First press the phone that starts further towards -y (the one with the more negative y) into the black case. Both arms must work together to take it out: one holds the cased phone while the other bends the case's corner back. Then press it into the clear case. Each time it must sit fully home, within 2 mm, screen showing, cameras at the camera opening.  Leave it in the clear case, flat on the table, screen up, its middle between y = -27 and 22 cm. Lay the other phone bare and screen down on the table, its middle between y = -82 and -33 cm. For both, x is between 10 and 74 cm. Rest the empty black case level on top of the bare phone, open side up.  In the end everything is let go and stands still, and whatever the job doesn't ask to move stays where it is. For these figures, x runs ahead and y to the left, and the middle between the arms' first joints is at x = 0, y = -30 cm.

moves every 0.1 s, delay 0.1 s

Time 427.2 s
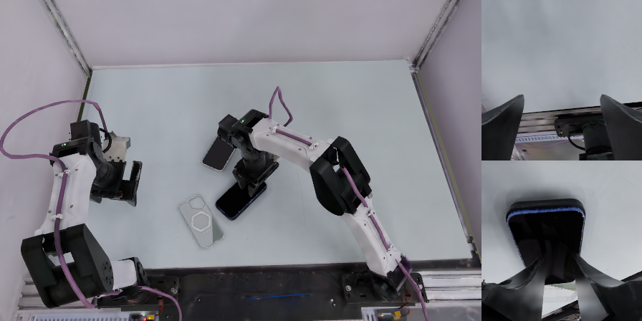C562 R504737356507600493571491431031 L418720341504598519599499488088

R489497503502500508500
R494502501501500505500
R498506498
R500510496
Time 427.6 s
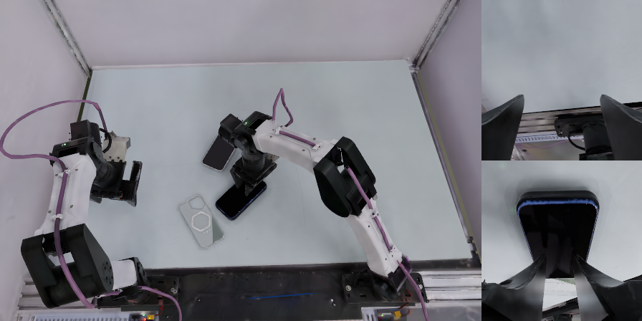C562 R502738357501600496572496430031 L418720341504598519599499488088

R501507497
R500506498
R500506498
R501508497
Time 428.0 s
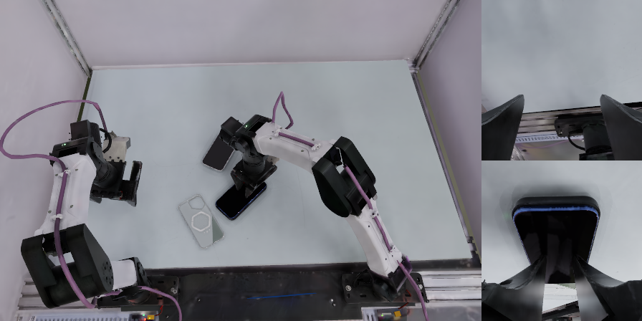C562 R502740357501600496572496430031 L418720341504598519599499488088

R501511496
R502513496
R502516496
R503515497
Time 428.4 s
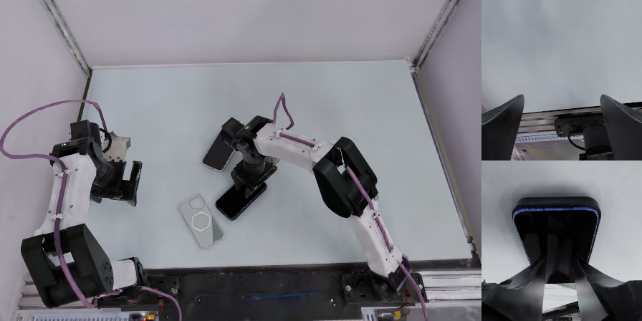C562 R502740357500600497572498430031 L418720341504598519599499488088

R503515496
R502512496
R503511496
R503511496
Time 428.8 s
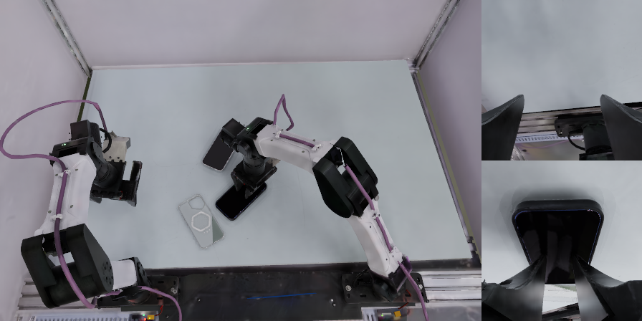C562 R501741357499600497572499430031 L418720341504598519599499488088

R503511496
R503511495
R503511496
R503511496
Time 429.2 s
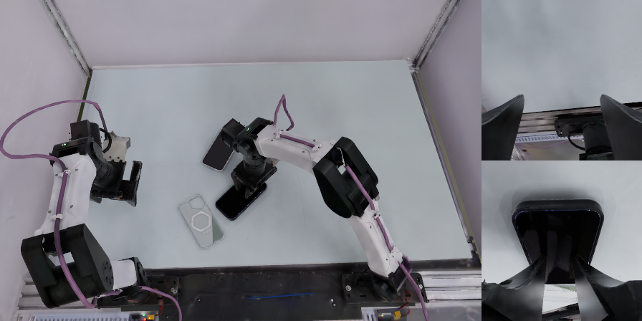C562 R501741357499600497572499430031 L418720341504598519599499488088

R503511496498500498500
R503505496498500498500 L509501507501501500500
R503500496498500498500 L517502514501503500500
R503492497498500498500 L527503523501504500500
R501484499 L532504530502503500500
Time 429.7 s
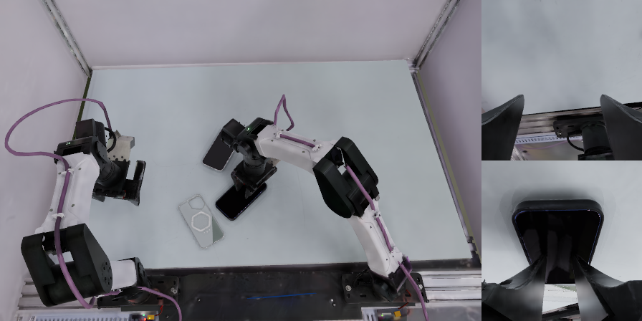C562 R501741357499600497572499430031 L423722343505598517599498483088

R501477499 L532501535503502500500
R503469499499498499500 L532498540505501500500
R506465498500496499500 L532497541506500500500
R510463496500495499500 L532498540506500500500
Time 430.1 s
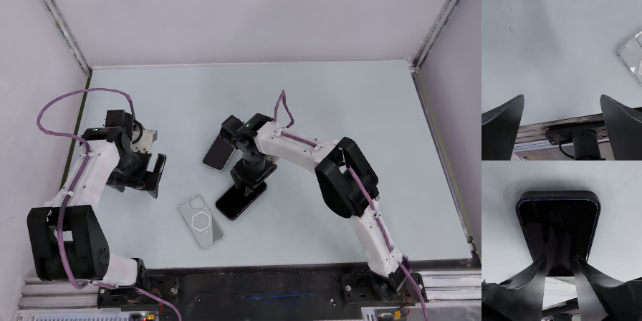C562 R502737357500600496572497430031 L434724351507598516597497477088

R517465494502490499500 L533499538505501500500
R523466494504486500500 L534499539505501500500
R528469494505483500500 L534498539505501500500
R535476494505482499500 L534498539505501499500
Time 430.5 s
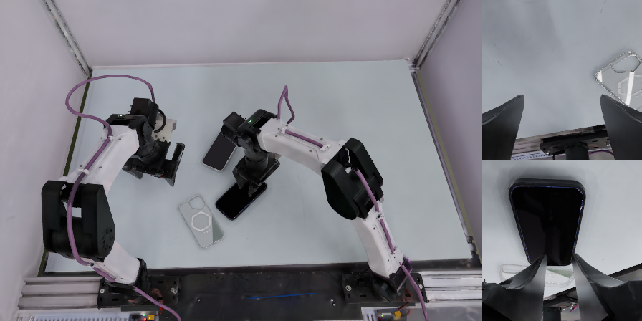C562 R505730354500600496578497438031 L444725361507598517596498473088

R536483496506481498500 L535498538505502499500
R535487497506481498500 L534499537505502499500
R533487498508480498500 L535499537505502499500
R532486500508480499500 L536500537504502500500
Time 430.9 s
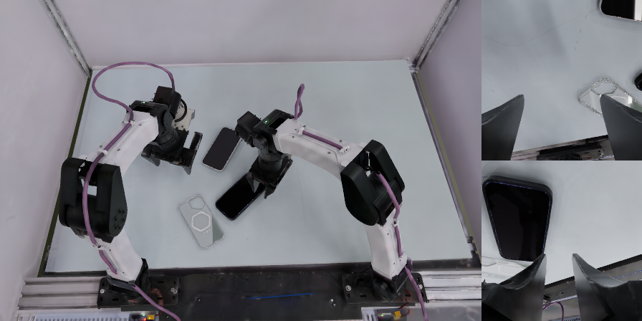C562 R514728351502600497586497449031 L453726370509598518595497469088

R531485500509480499500 L535499537504502500500
R532486501508480499500 L536499536504503500500
R532487501508480499500 L535500533503503500500
R532488501508480499500 L533500531502503500500
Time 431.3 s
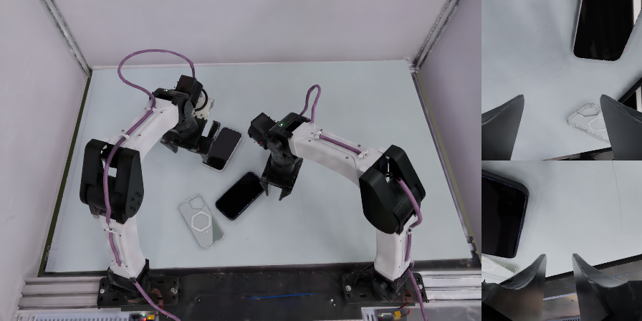C562 R524725348502600501594498466031 L466728382510597521593498464088

R532488500508480499500 L533500530502503500500
R532488500509480499500 L533501529501503500500
R531488501509480499500 L533500527501503500500
R531488501508480498500 L532502526501503501500
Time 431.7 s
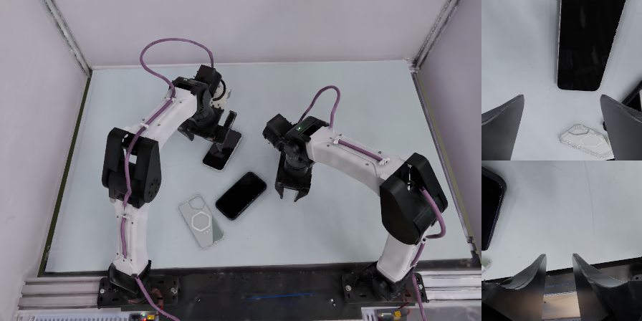C562 R533723346501600505598500483031 L477729393512597523591498459088

R530489502508481498500 L529504522500503501500
R527491502507482498500 L524505518
R524492502507485498500 L518504513499502501500
R521492502506486498500 L510506506
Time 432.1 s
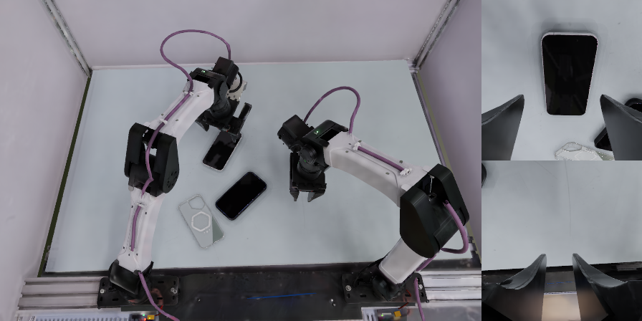C562 R539722344500600508600500496031 L485731400513596523590498456088

R519493503506487498500 L504506502
R518494503506489498500 L502506500
R516494504506490498500 L502506501
R514494504505491499500 L502508501
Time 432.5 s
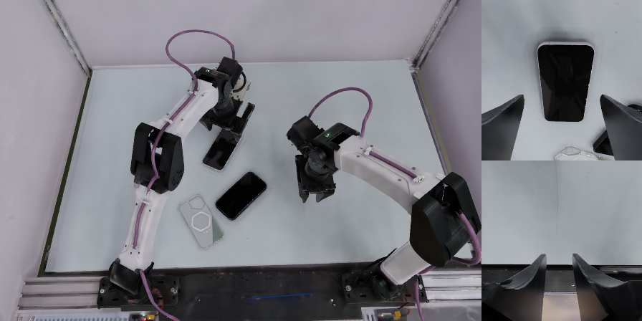C562 R544721343500599511600499508031 L486733401513597522590498456088

R513494504505492499500 L502510501
R513495504505493499500 L503512501
R512495503505493499500 L503512502
R509495504504495499500 L503510502
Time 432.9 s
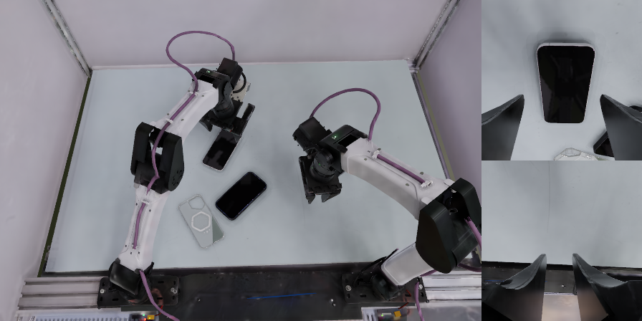C562 R547720342499599512599499514031 L486734401513597522590498456088

R506495506504496499500 L503508501
R504496506504498499500 L503506501
R504497506503499499500 L502505501
R504497506503499500500 L502505501
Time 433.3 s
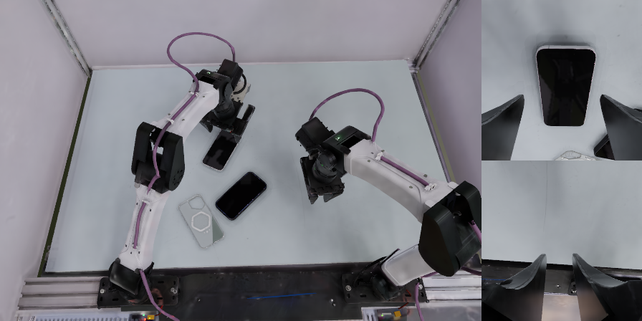C562 R548720342499599513599499516031 L487735401513597522590498456088

R504497506503499500500 L502505500
R503497505503499500500 L501504500
R502497504 L500503500
R501498502
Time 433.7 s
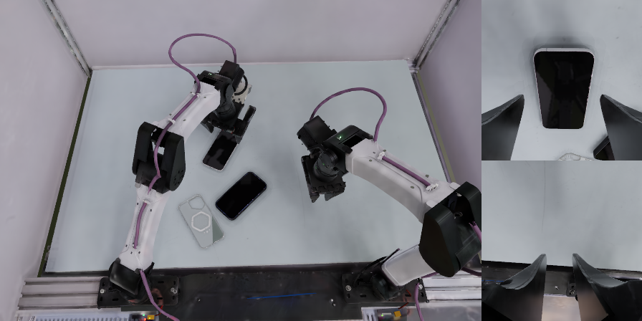C562 R549719343499599514599499517031 L487736401513597522589498455088

hold
hold
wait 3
L499503499
L499508497
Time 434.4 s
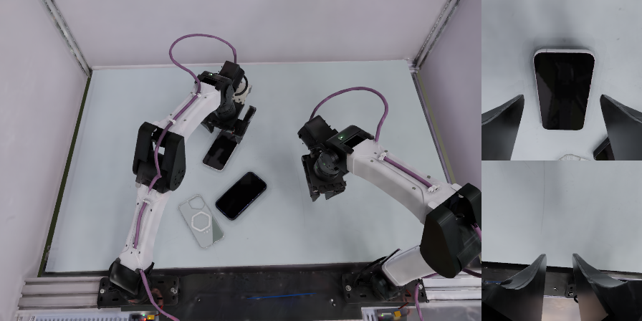C562 R549719344499599515598498517031 L487737401513597522590499456088

L499512497
L500509498501501500500
L502502502503501499500
L503496504504501498500
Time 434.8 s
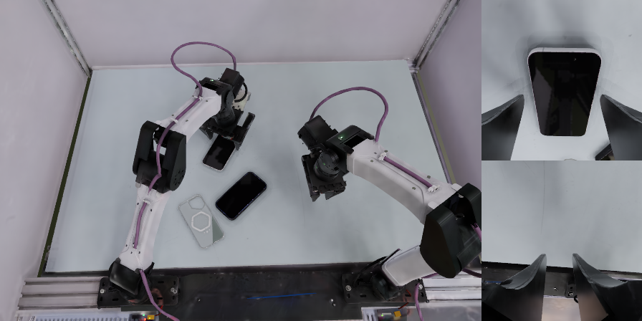C562 R549719344499599515598498517031 L486743399511598519590499456088

L503492504504501498500
L503492504503501499500
L504493505503501499500
L503493504503501499500
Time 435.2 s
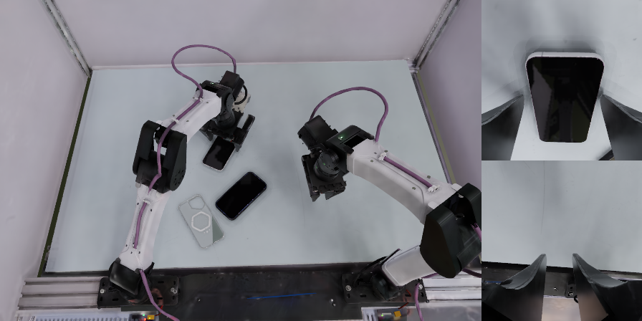C562 R549719344499599515598498517031 L486745399511597520590499456088

L503496504503501499500
L503499504503501499500
L503500503
L503499502
